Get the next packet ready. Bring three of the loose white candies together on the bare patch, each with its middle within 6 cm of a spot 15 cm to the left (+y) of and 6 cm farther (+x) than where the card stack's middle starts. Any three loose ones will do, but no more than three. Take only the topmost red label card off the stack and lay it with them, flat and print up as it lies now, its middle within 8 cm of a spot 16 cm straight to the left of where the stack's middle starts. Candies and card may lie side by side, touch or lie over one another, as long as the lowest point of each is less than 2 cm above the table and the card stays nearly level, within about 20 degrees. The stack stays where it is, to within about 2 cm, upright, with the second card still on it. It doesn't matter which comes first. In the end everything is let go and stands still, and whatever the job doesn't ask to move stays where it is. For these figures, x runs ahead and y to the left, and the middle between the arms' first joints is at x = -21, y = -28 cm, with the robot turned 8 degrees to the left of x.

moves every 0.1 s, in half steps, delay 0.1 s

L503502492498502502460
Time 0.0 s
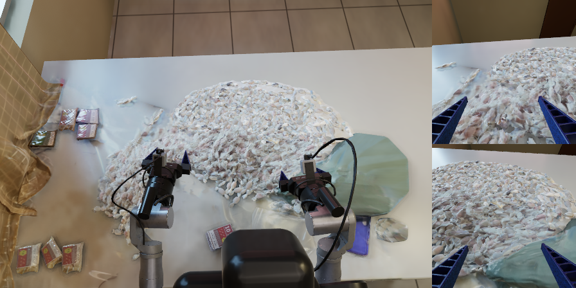C564 R570780360486558580598498518104e582775254 L461781380513529595599499487103e452775250

L506504485496504504460
L512508467489510509463e445490486
L516510451484516514482e427484484
L526516432477524522493
L534520417471526523500
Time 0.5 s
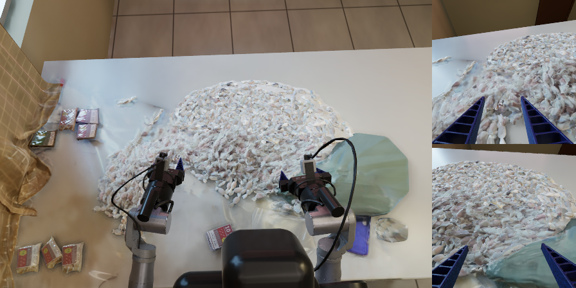C564 R570780360486558580598498518104e582775254 L464784370520542588597506475053e442773248

L539522408471530527500
L545524405469532529500
L547528405467532528500
L553526409467534528500
L554530412467534528500
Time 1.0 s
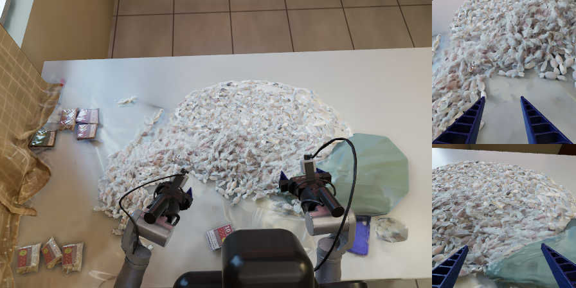C564 R570780360486558580598498518104e582775254 L475792345527573563583516446053e433769251

L558530414469534529500
L562536416469534529500
L565538421467534528500e508480586
L571542426465532528500e521476595
L566544431466534530500
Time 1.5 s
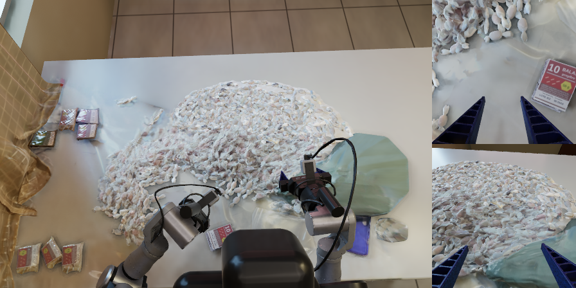C564 R570780360486558580598498518104e582775254 L493803321518595526556512418053e437764271

L569546439469532527500
L558546450473530527500
L551538462477524524500e559462579
L541530473480518520500e560468559
L528520487488512513500
